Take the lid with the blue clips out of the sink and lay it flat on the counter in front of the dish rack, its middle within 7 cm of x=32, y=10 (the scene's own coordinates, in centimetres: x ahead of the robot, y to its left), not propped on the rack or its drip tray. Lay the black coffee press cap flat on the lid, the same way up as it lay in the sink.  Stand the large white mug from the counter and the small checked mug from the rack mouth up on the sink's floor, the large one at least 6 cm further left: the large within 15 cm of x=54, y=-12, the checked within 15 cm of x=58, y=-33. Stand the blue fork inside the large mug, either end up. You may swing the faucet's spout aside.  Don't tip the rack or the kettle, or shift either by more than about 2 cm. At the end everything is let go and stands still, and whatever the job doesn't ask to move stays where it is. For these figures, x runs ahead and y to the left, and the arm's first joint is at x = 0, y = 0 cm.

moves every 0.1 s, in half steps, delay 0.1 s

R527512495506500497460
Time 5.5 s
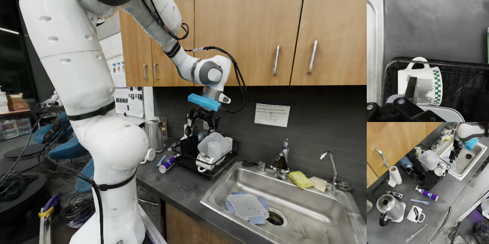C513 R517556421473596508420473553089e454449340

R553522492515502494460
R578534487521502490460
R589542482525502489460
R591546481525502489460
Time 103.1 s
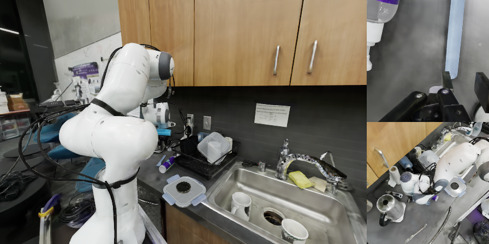C513 R462613498499600501401498516030e464478402

R504500496
R504498496
hold
hold
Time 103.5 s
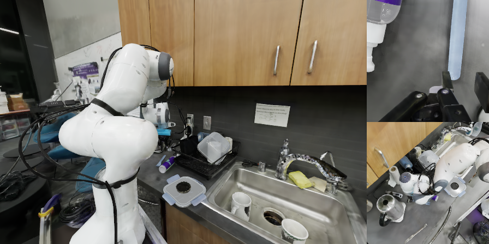C513 R463613498500600500402500518030e463479402

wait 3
R497522494
R495544489
R495564491
R495574495
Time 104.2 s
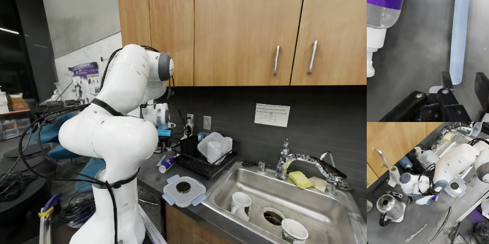C513 R463617496500600497402501518030e463480404

R496564504
R497550510508500501500
R498528516508500501500
R500514516508500501500
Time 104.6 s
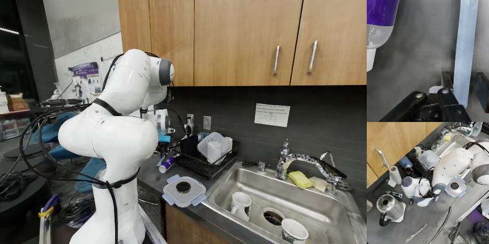C513 R462625494500600497402501518030e463484406

R500504516508500501500
R500504514508500501500
R498504514506500501470
R499504512506500501470
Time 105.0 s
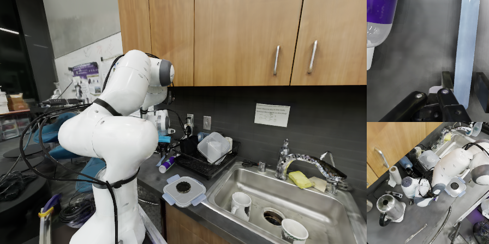C513 R462625495500600497402501518028e463485407

R499506510506500501474
R499504506504500500483
R500504502502500500485
R500504500500500500485
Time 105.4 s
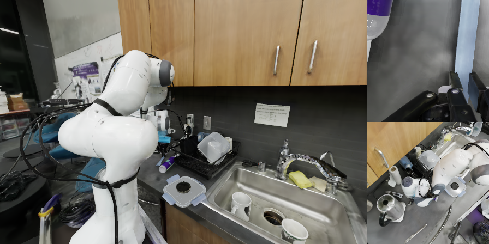C513 R462625496500600500402500518015e463485407

R500504498500500500485
R500504498
R500504498
R500504498
R500504498
R500488498
R500470498
R500448498
R500424498
R498426496
R497438490
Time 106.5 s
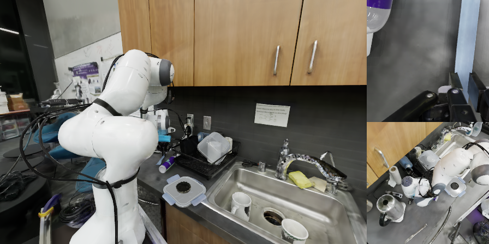C513 R463622499501600502402500518015e463484406

R496454479
R493466475494500503490
R493470473492500503490
R493470473492500503490
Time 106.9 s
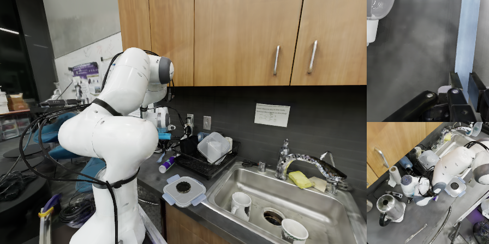C513 R463620499501600502402500518015e463482405

R492470479494500503490
R494476485
R495486489
R499498494
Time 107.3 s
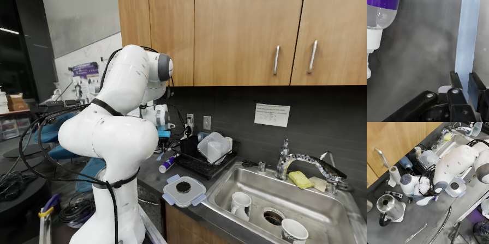C513 R462615496500600500402500519015e463480403

R502504498
R504508502
R502506504
R499504506
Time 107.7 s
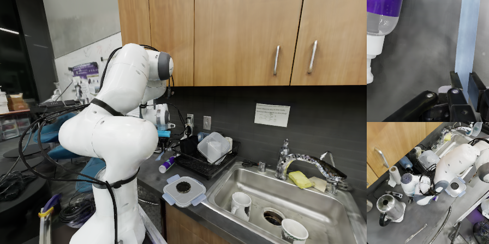C513 R462615495500600499402500519015e463479402

R497504508
R499504508
R499504506
R501504506
R501504506
R511484491504498502490
R519462476505494507490
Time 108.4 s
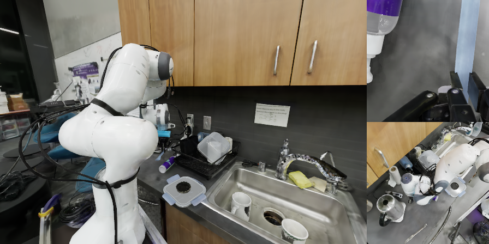C513 R462615495499600499402499518015e463478402

R534430450509490511490
R547398427513488512490
R553376408514488514490
R555366394517486512490
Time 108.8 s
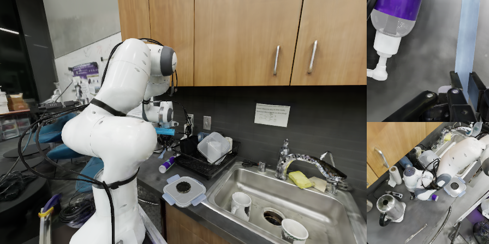C513 R468606490491600503401491512015e467471393

R552364387517486512490
R550368381515484512490
R549370379513484512490
R547372379511484511490
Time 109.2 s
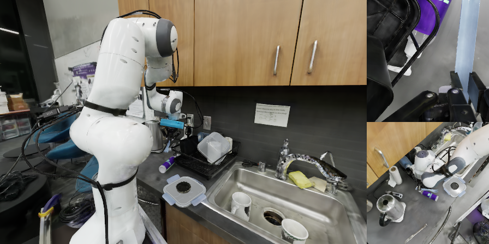C513 R476590480482598510402481505015e468460378

R546372381511484511490
R546372385511484511490
R550376385513484512490
R558380386515484512490
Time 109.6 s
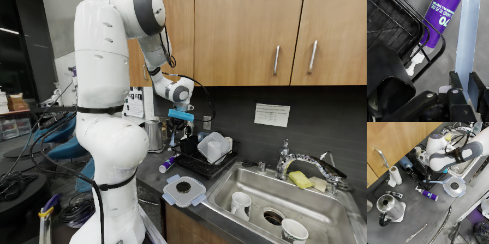C513 R483572466473595514404473495015e461452361

R561404394517486510490
R560426404519488508490
R555444412519488508490
R536464434513492506490
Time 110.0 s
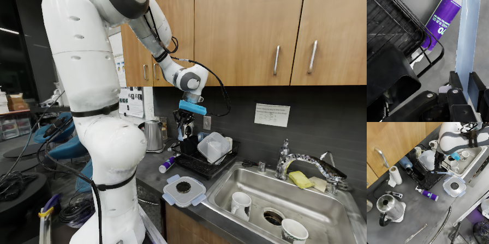C513 R495557451465591520407468484015e454449349

R541480440516492504490
R549490441520492502490
R560494435524490505490
R549494443520494504490
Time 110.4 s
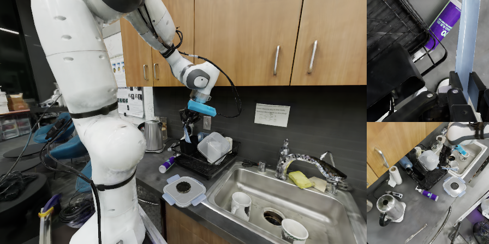C513 R501555445462589526408468477015e453449346

R552504448520494502490
R554516454522494501490
R562526453526492501490
R551524462520494500490
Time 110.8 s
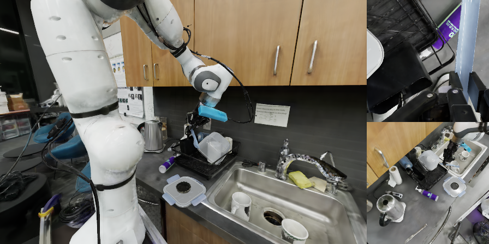C513 R510556438460585535410469469015e455449345

R556536466520496500490
R558546471522496501490
R566554470524496499490
R555548474518498498490
